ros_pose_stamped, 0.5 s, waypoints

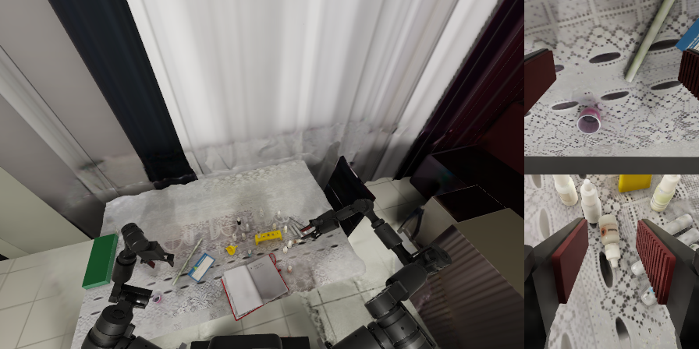R 528 -272 99, 4 64 -77, 100 -6 0, 37. L 377 462 121, 0 -2 -100, 2 -100 2, 86. Camera -74 -48 1244, 68 0 -73, -4 -100 -3
right_pose: {position: {x: 0.5276, y: -0.2720, z: 0.0991}, orientation: {x: -0.682, y: -0.646, z: -0.250, w: 0.233}}
right_gripper: {position: 0.0373}
left_pose: {position: {x: 0.3766, y: 0.4616, z: 0.1213}, orientation: {x: 1.000, y: 0.009, z: -0.002, w: 0.008}}
left_gripper: {position: 0.0856}

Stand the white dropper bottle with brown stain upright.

right_pose: {position: {x: 0.5232, y: -0.2359, z: 0.0654}, orientation: {x: -0.682, y: -0.647, z: -0.249, w: 0.234}}
right_gripper: {position: 0.0391}
left_pose: {position: {x: 0.3764, y: 0.4615, z: 0.1211}, orientation: {x: 1.000, y: 0.009, z: -0.003, w: 0.008}}
